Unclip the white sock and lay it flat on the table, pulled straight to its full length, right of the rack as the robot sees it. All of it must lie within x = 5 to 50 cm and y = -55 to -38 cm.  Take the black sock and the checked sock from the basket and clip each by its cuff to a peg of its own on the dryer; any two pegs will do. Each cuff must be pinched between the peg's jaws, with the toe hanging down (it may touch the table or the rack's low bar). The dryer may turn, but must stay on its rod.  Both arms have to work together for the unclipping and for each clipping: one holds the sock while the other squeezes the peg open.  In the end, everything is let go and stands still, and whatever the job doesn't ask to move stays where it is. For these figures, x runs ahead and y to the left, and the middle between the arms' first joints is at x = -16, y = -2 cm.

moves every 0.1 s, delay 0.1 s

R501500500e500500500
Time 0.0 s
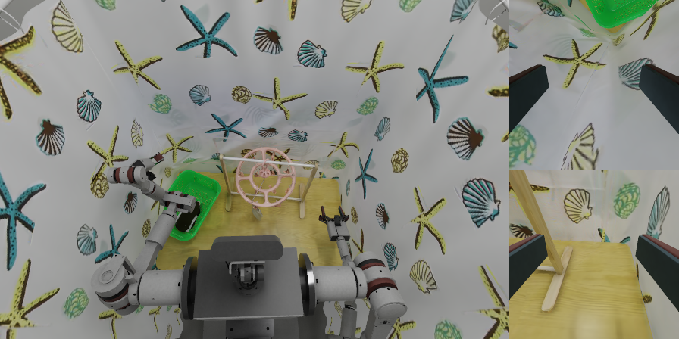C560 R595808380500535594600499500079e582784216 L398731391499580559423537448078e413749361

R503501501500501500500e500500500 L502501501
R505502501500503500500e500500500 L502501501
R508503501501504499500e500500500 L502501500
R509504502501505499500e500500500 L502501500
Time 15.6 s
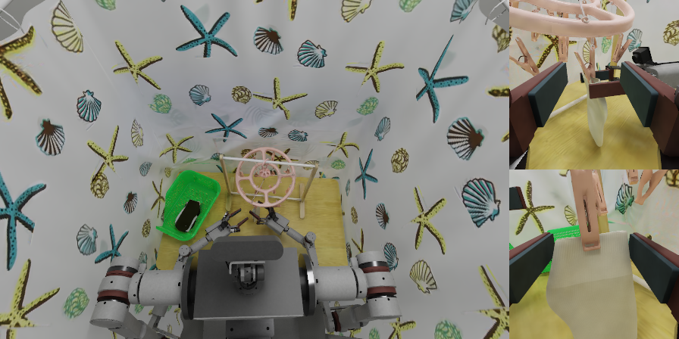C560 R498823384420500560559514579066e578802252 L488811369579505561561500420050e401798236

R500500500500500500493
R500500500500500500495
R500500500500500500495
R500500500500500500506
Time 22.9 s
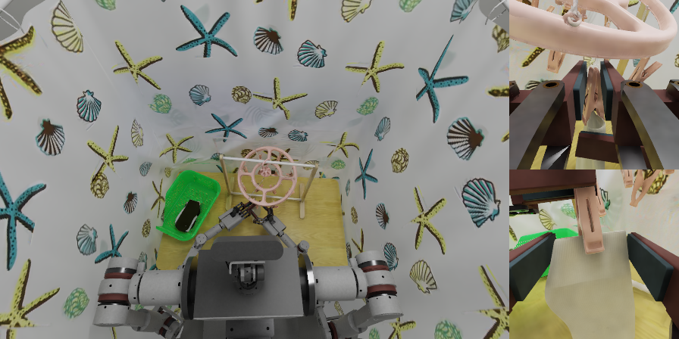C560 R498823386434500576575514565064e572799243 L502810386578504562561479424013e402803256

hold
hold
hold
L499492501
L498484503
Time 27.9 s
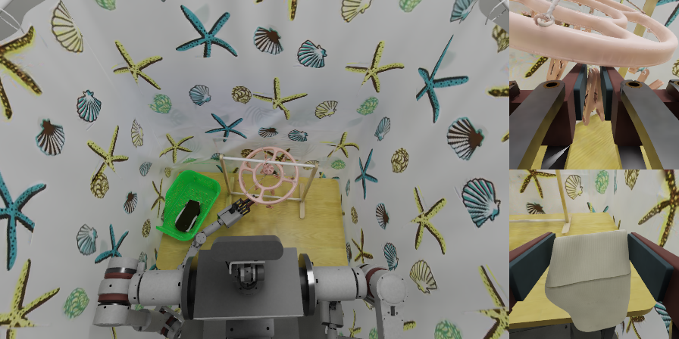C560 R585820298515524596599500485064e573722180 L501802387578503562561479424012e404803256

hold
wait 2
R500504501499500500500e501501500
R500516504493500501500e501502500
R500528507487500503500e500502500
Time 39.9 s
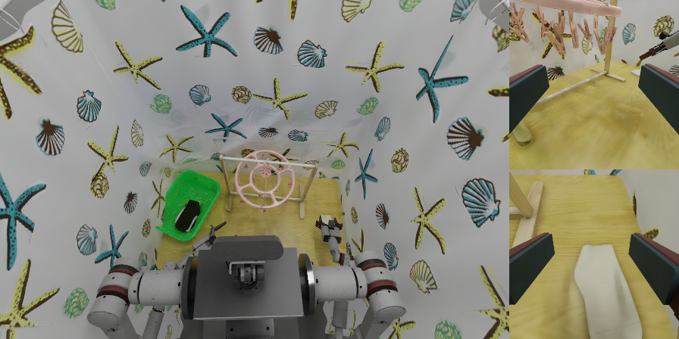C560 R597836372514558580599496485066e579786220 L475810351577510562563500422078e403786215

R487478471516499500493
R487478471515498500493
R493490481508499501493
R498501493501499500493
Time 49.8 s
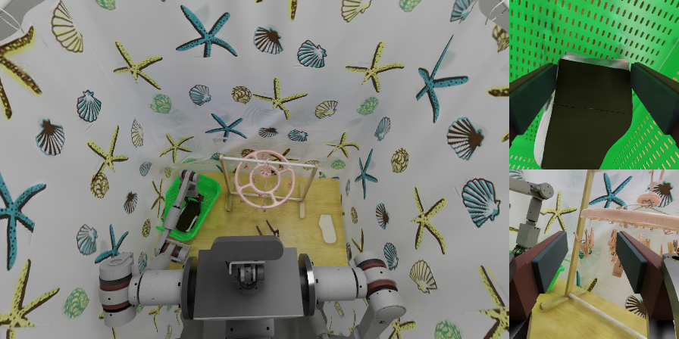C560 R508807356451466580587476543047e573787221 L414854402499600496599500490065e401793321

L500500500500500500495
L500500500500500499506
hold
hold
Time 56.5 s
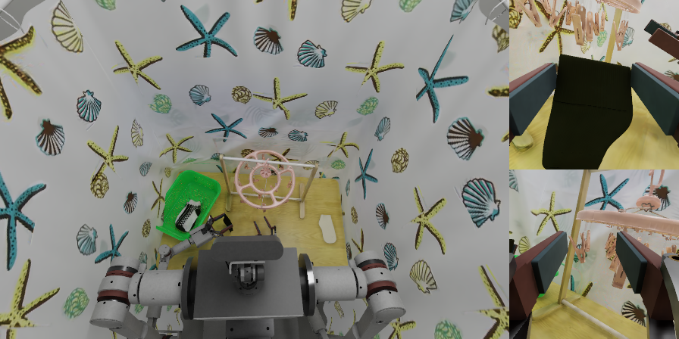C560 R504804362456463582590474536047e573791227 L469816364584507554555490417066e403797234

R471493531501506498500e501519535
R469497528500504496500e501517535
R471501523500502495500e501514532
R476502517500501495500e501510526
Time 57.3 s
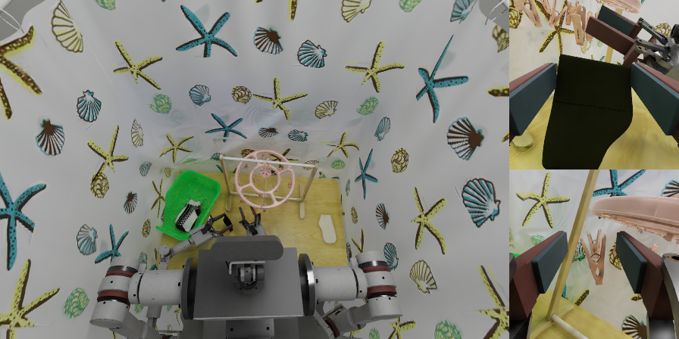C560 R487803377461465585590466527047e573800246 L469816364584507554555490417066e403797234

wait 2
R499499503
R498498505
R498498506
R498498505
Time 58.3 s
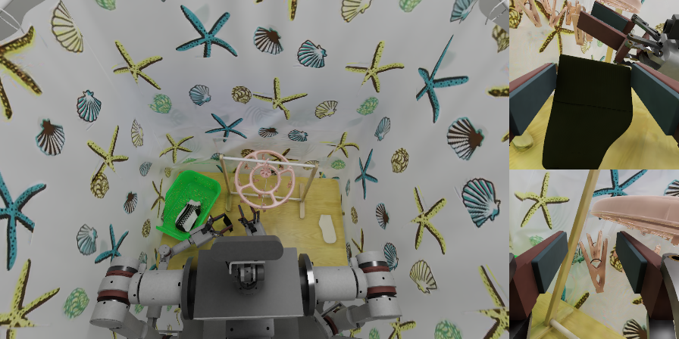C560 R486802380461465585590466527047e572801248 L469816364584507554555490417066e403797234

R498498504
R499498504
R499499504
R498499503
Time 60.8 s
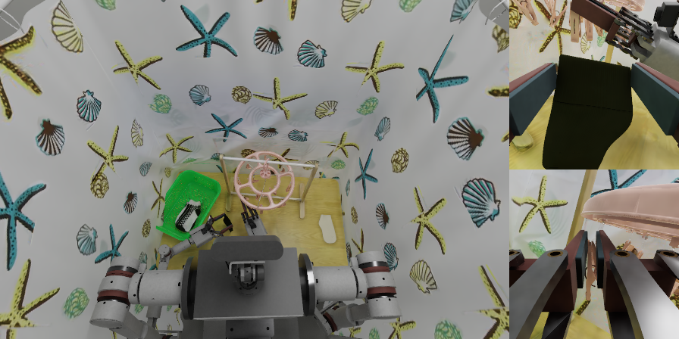C560 R486799384460465584590470530008e572801250 L469816364584507554555490417066e403797234

R516497497498496504493e500495485
R518499497497496504493e500494483
R520501497496496503493e500494483
R520504497496497502493e501494484
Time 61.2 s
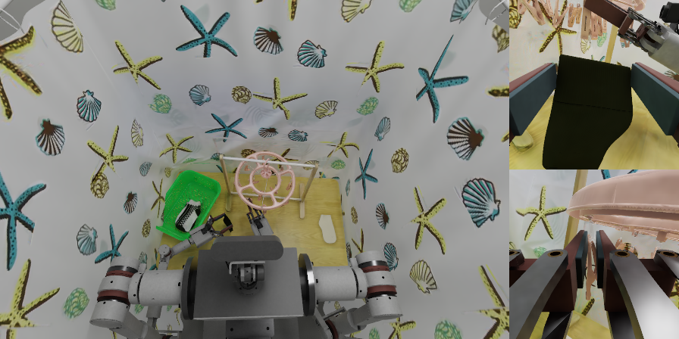C560 R492797382456465583590477538008e572799244 L469816364584507554555490417066e403797234

R520506498496498502493e501494486
R518507499495498501493e501495487
R515505499496499500493e501496490
R510503499e500497494
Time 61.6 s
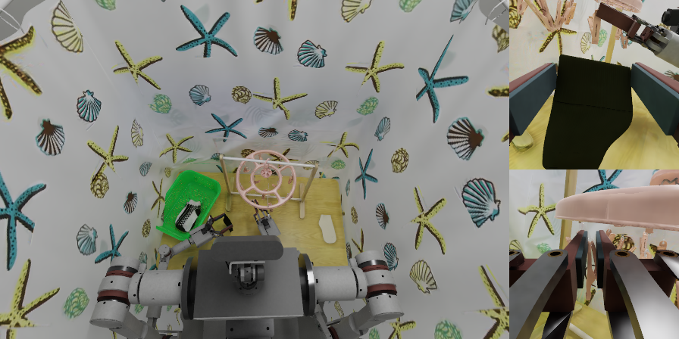C560 R500800382454470583589482543008e572797239 L469816364584507554555490417066e403797234

R504502500e500499498
hold
hold
hold
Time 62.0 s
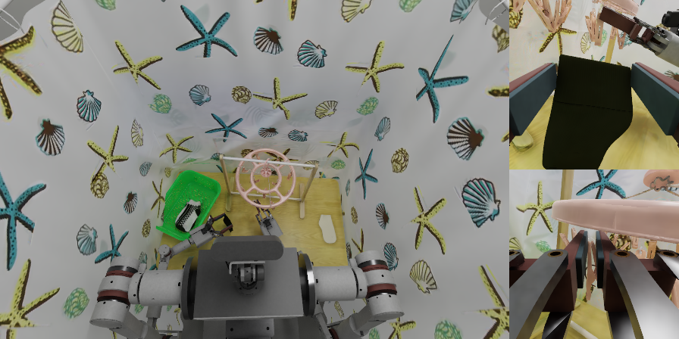C560 R501800382454470583589482543008e572796238 L469816364584507554555490417066e403797234

hold
hold
R502499500500499501493e502500499
R508497499499498502493e501499497
R515496498499497504493e500497494
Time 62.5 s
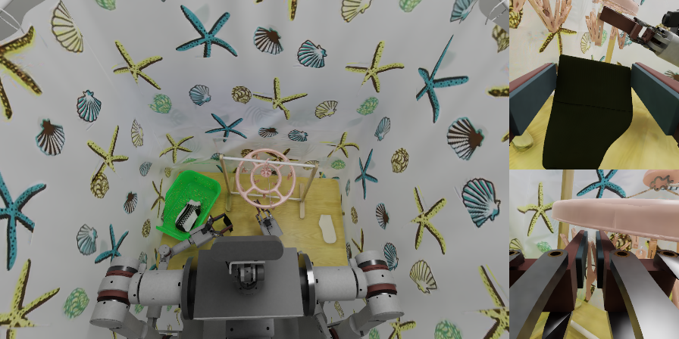C560 R502800382453470583588484544008e573796237 L469816364584507554555490417066e403797234

R520495498498496505493e499496493
R523497498497496505493e499496492
R524500496496495505493e500495492
R523503495495495504493e500495492
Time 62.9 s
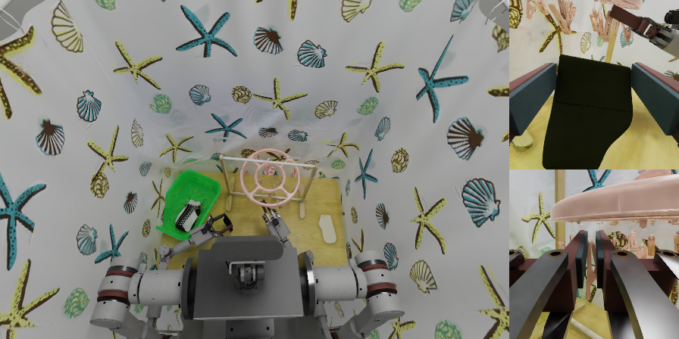C560 R510799380450470581586492551008e573795235 L469816364584507554555490417066e403797234

R522505496495496502493e499496492
R517505496495496502493e499497494
R511504497497498501493e500498496
R505501499e500499498
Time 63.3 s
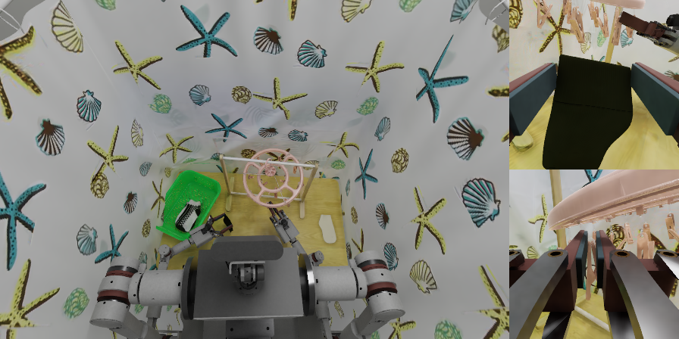C560 R517801379445473579583500556008e572794232 L469816364584507554555490417066e403797234

hold
hold
hold
hold
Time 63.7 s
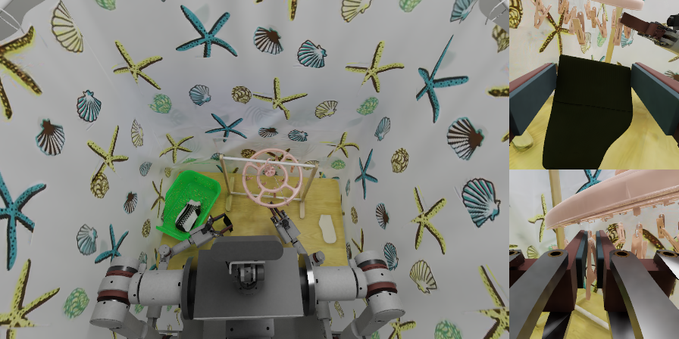C560 R518801379445474580583500556008e572793232 L469816364584507554555490417066e403797234

hold
hold
L507501504e502501502
L526504514500499499500e504505512
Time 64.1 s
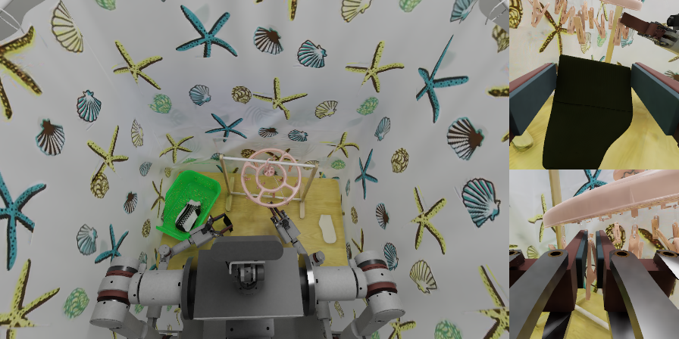C560 R518801379445474580583500556008e572793232 L470816365583507555555489417066e404798236

L551506523499499498500e507508523
L571507526499500498500e510511533
L582507524e511511539
L583508518e512509540
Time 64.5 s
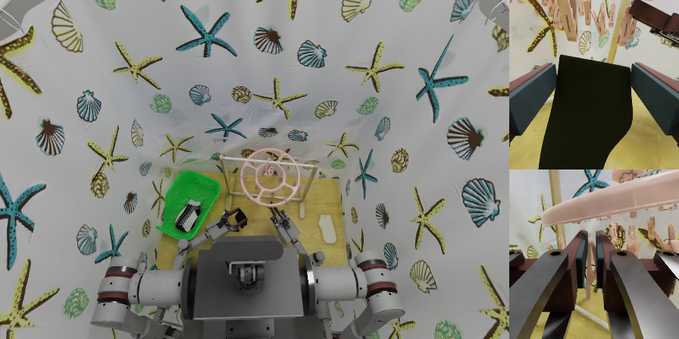C560 R518801379445474580583500556008e572793232 L491819375583506556556487418066e406801244

L575507512501500501500e512507537
L558505507502500502500e509504530
L536502502e506502519
L514500500e502501508
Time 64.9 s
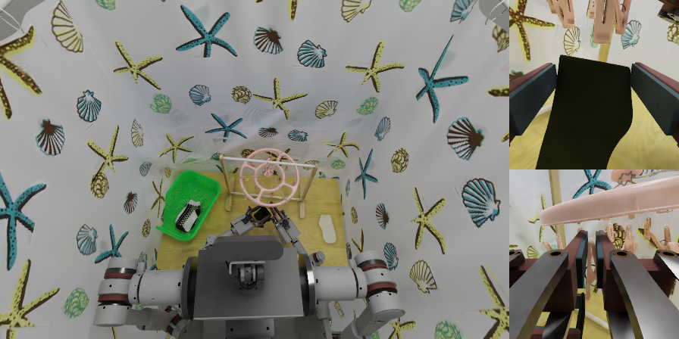C560 R518801379445474580583500556008e572793232 L519822380582506556557489418066e410803258

L503500500
hold
hold
hold
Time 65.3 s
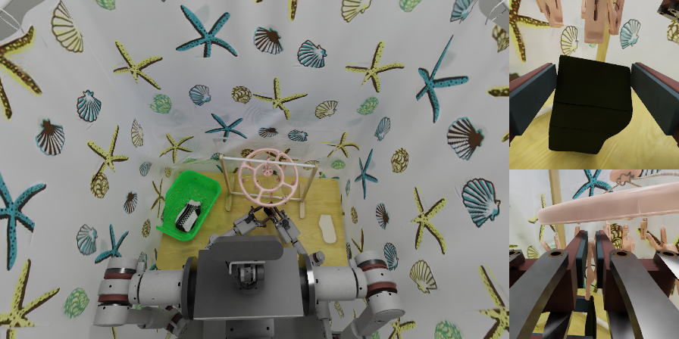C560 R518801379445474580583500556008e572793232 L521822380583506556556489418066e410804260

hold
hold
hold
hold
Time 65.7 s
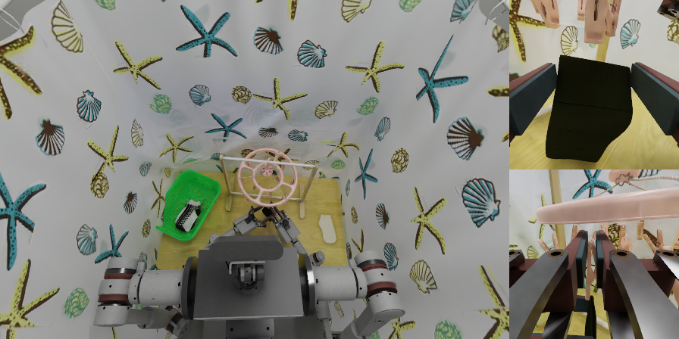C560 R518801379445474580583500556008e572793232 L521822380583506556556489418066e410804260

hold
hold
hold
hold
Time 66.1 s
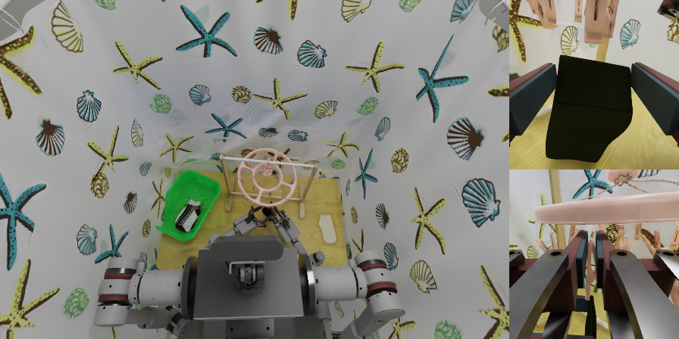C560 R518801379445474580583500556008e572793232 L521822380583506556556489418066e410804260

hold
hold
hold
hold
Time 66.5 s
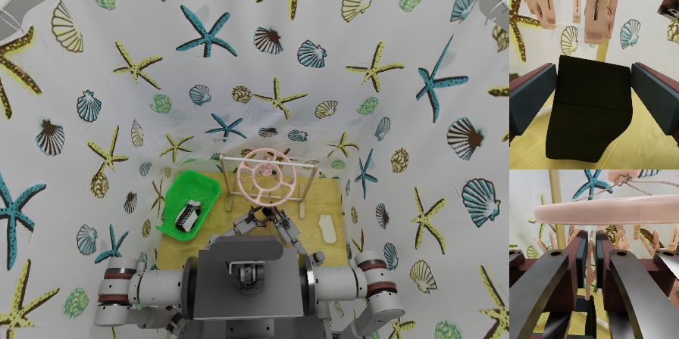C560 R518801379445474580583500556008e572793232 L521822380583506556556489418066e410804260

hold
hold
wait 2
L501494502
L502489504
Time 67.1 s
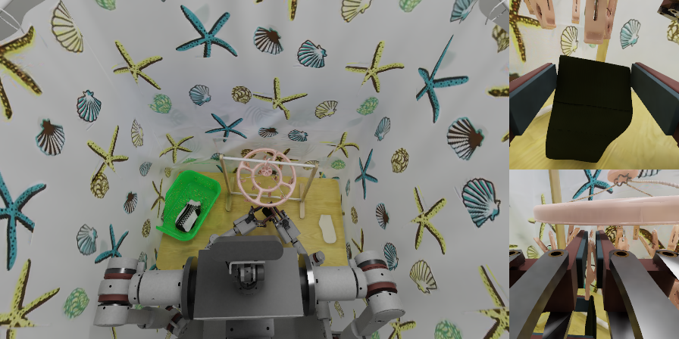C560 R518801379445474580583500556007e572793232 L521822380582506556557489418066e410804260

L501487503
L501488501e494501503
L501488500e493501503
L500489500
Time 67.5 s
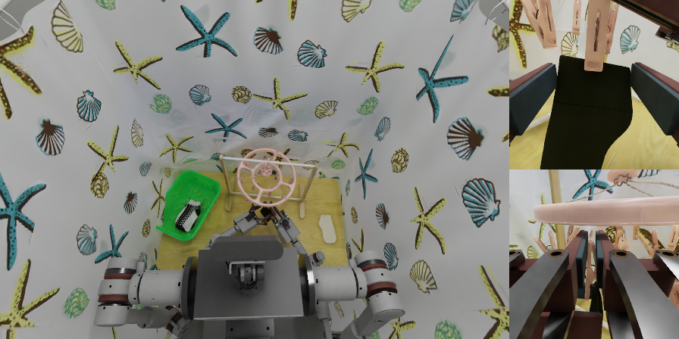C560 R518801379445474580583500556007e572793232 L522817381583506556556488418066e410804260

L500493500
L500498500
hold
hold
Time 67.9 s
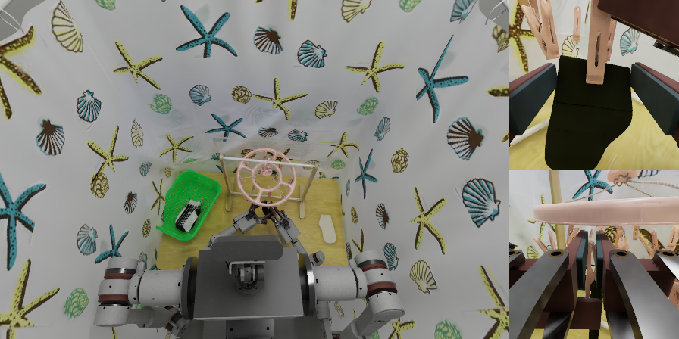C560 R518801379445474580583500556007e572793232 L521815382583506556556490418066e409804261

hold
hold
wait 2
R500500500500500500540
R500500500500500500539
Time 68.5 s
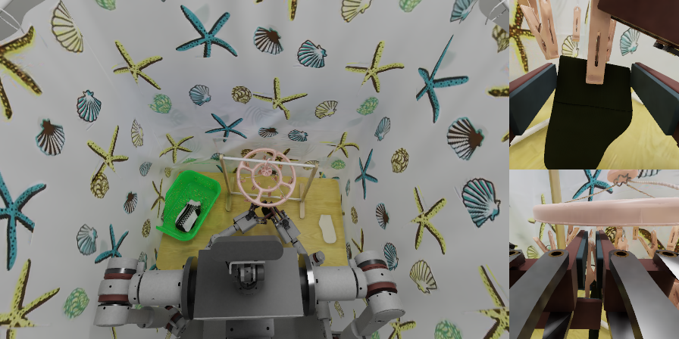C560 R518801379445474580583500556014e572793232 L521815382583506556556490418066e409804261

R500500500500500500532
R500500500500500500512
hold
hold
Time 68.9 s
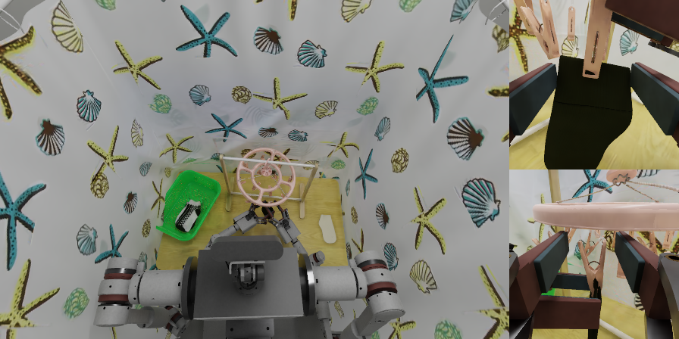C560 R519801379446474580583500556045e572793232 L521815381583506556556490418066e409804261

hold
hold
hold
hold
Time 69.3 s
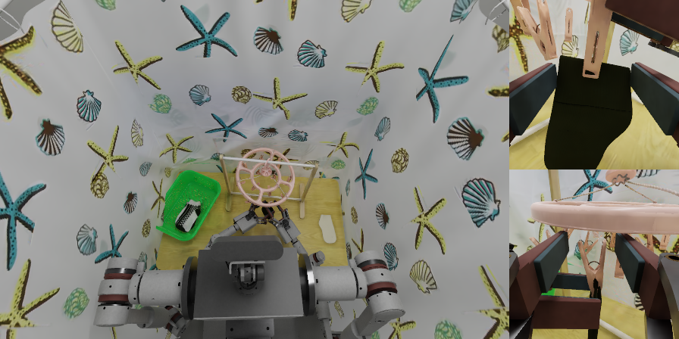C560 R519801379446474580583500556045e572793231 L521815381583506556556490418066e409804261

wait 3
R508504489e501495491
R522509466e500485474
R525511461e500482470
R514508480e500490484
R503503495
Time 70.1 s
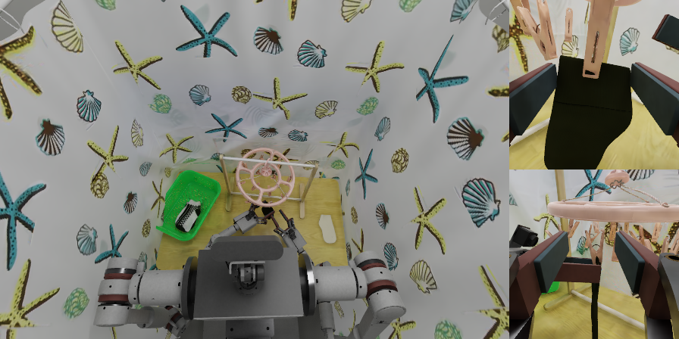C560 R525804367445474580582500557045e573788223 L521815381583506556556490418066e409804261

hold
hold
hold
L500500500500500501514
L500500500500500501513
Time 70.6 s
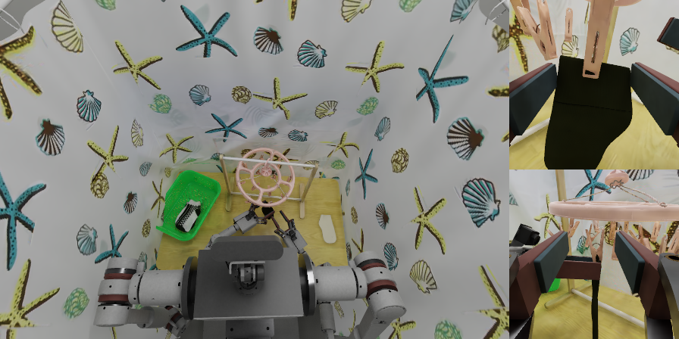C560 R526804367445474580582500557045e573788223 L521815382583507556556490418066e410804261

L500499500500500500511
hold
hold
hold
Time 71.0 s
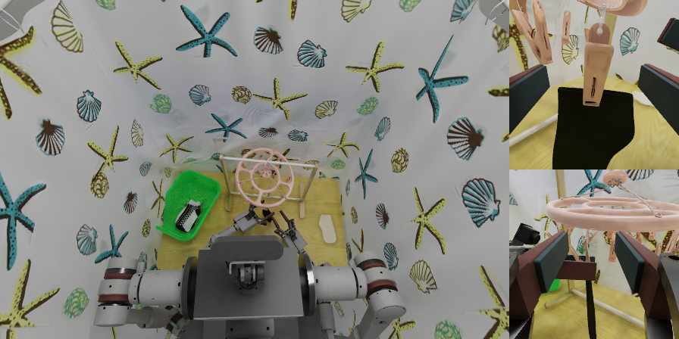C560 R526804367445474580582500557045e573788223 L521815382582507556557490418077e410804260

hold
hold
hold
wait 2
L489502495e498499489
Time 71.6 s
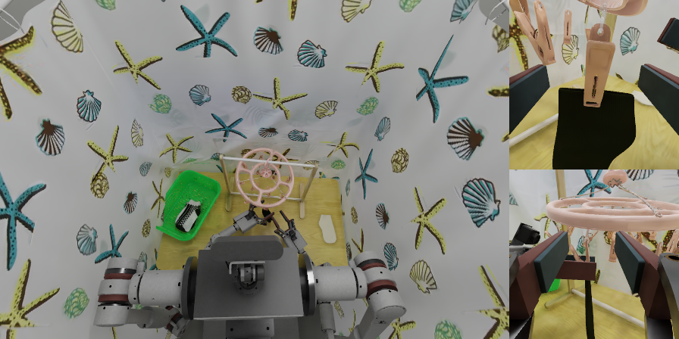C560 R526804367445474580582500557045e573788223 L521815382582507556557490418077e410803259

L462507481499498500500e493494462
L429511463499496501500e488485431
L405511448500495503500e485473412
L399505441503494505500e485463411
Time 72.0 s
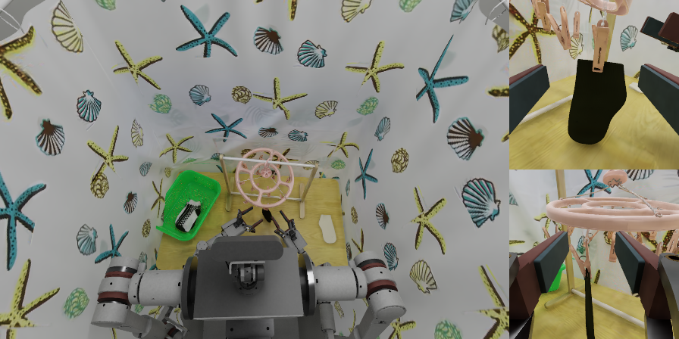C560 R526804367445474580582500557045e573788223 L496817367580507559559492420077e407797238

L412499444505495507500e487460425
L443497461503497505500e491471452
L477499484e496487481
L496500496
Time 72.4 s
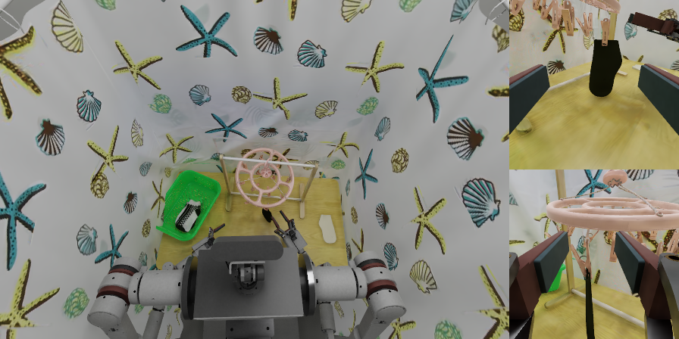C560 R526804367445474580582500557045e573788223 L471816350577510563564500423077e403787215

hold
hold
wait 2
R499500499e501500500
R494500496502500499500e501499499
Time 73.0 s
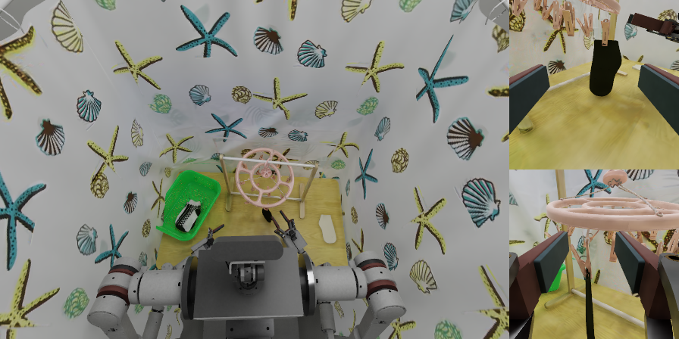C560 R526804367445474580583500556045e573788223 L471816350577510563564500423077e403786214

R487500493504501498500e500499498
R482501489505502497500e500498496
R480501486506503496500e500497495
R479502485506503495500e500497495
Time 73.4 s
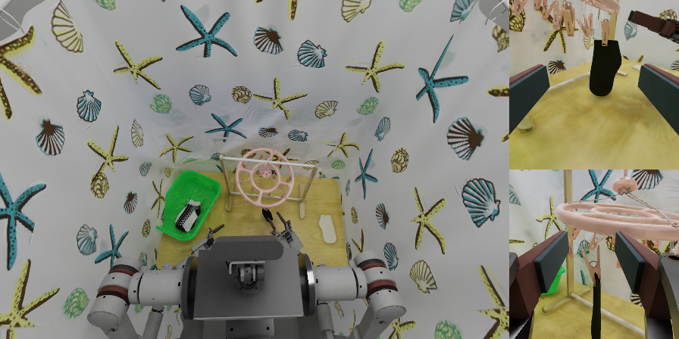C560 R519803363447470579584490553045e573787222 L471816350577510563564500423077e403786214

R478503484506504495500e500497496
R480504484506504496500e500498496
R482504485505504496500e500498496
R485504488504504496500e500498496
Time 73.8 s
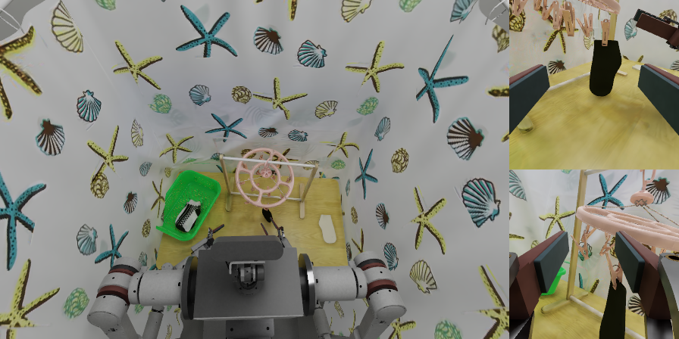C560 R512804357449466579586481547045e573786220 L471816350577510563564500423077e403786214

R488503490502503497500e500498497
R493502494501502498500e500498497
R497501497e500499499
hold
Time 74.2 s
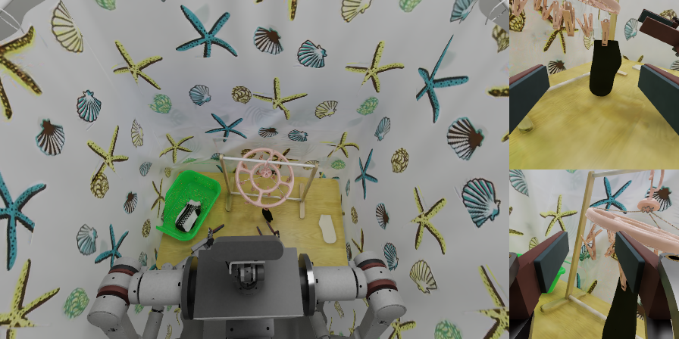C560 R508805354451465580587475543045e573786219 L471816350577510563564500423077e403786214

hold
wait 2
L501500501500501500500e499502503
L505498502500504501500e499506508
L509496504500507501500e499511515
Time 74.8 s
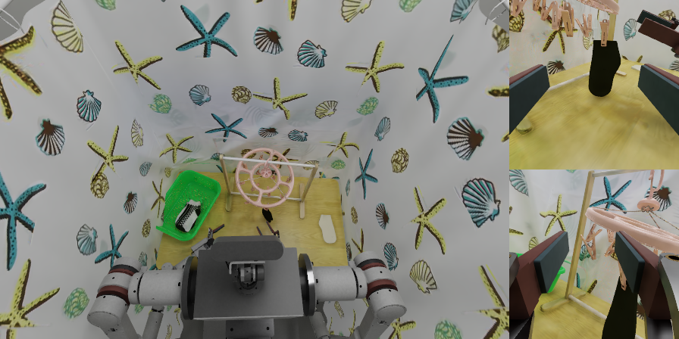C560 R508805354451465580587475543045e573786219 L472816350578510562562500422077e403787216

L513495507500509501500e500515523
L514496509499511503500e500519531
L514498510497513505500e500521538
L511501513496514507500e500523545
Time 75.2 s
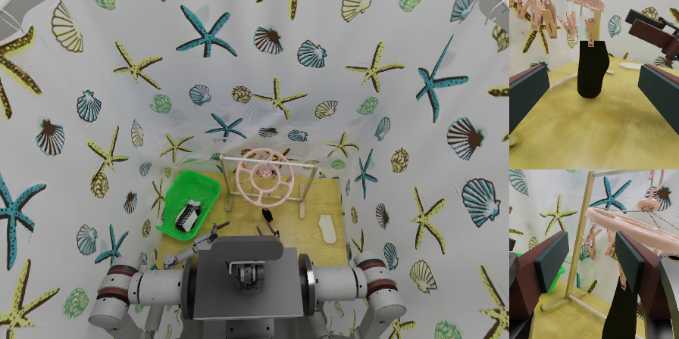C560 R508805354451465580587475543045e573786219 L478815352586514549550499413077e403793226

L505504517495513510500e500522552
L498507522493511513500e500520557
L489509526491508516500e500518561
L479509532490504519500e500514565
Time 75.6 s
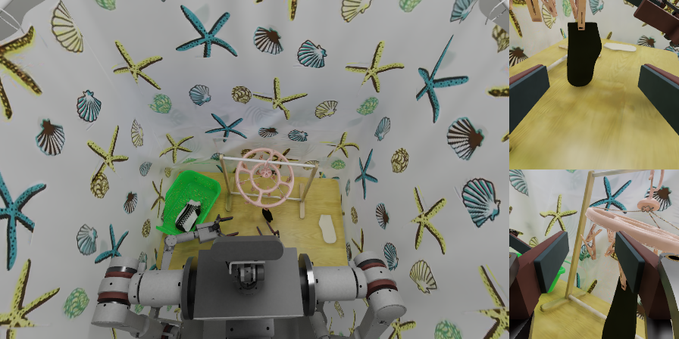C560 R508805354451465580587475543045e573786219 L478818358589533530534495406077e403802247

L469506538489500521500e500510568
L460502543489495522500e501505571
L452495547489490522500e500500570
L446488547490486522500e500495569
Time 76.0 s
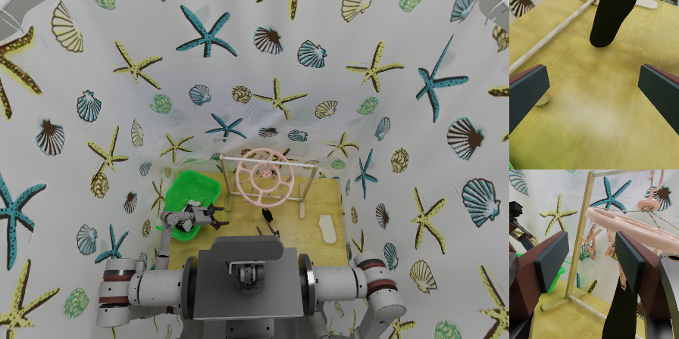C560 R508805354451465580587475543045e573786219 L463822373573565523540488409077e402805275

L442480546491482521500e500491566
L442473541492479518500e500487561
L443468536494477516500e500485556
L446465530495477514500e500483551
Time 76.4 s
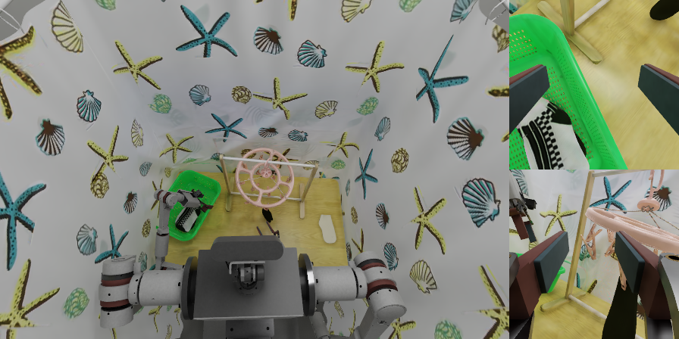C560 R508805354451465580587475543045e573786219 L438814389543586528567490426077e401801300

L453464524496478511500e500482545
L461466518498479508500e500483537
L469472512499483506500e500486528
L477479507499488504500e500489521
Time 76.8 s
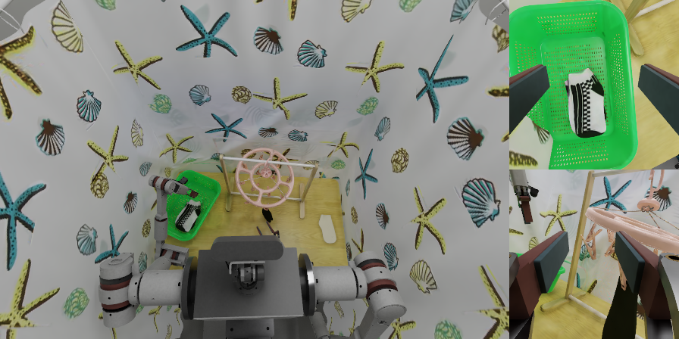C560 R508805354451465580587475543045e573786219 L417800397518593532589498454077e401794318

L487486505500493502500e500493513
L496494503500497501500e500497505
hold
hold
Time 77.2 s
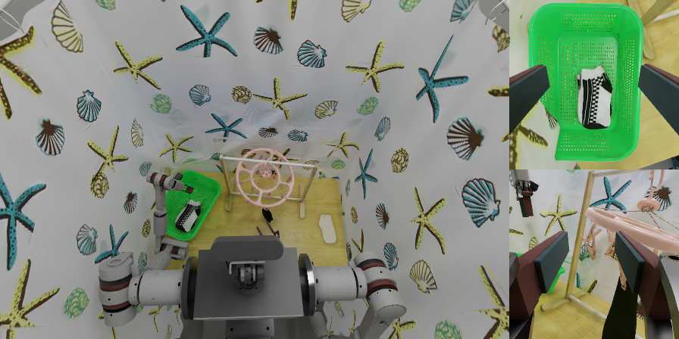C560 R508805354451465580587475543045e573786219 L414796398515593533592500460077e401792322

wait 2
L500505502499499500500e500500500
L503519507495497501500e500500500
L506536512491495502500e500499501
L507552514487494503500e500499501
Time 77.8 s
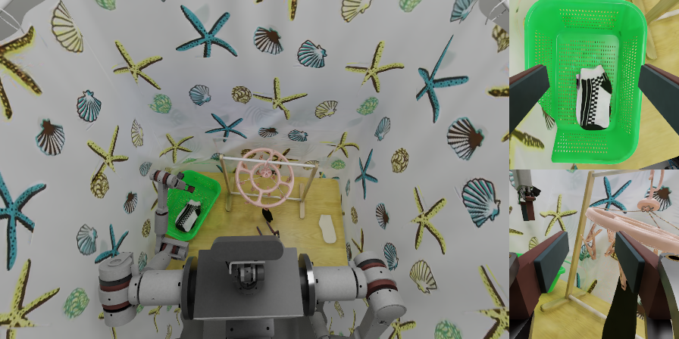C560 R508805354451465580587475543045e573786219 L415802401513595529593499463077e401792323

L505565511485492504500e500499502
L502571506484491505500e500499501
L499571500485492506500e501499501
L496564495487493506500e501499501
